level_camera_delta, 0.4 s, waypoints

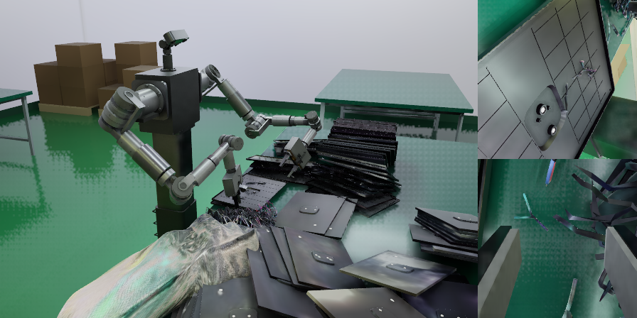R -4 833 1704, 19 98 2, -23 7 -97, 32. L 232 767 1938, -57 59 -57, -51 -80 -32, 80. Camera 905, 0 34 94, 100 0 0

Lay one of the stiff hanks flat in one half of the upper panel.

R458480461484525476498 L500502501500500500499
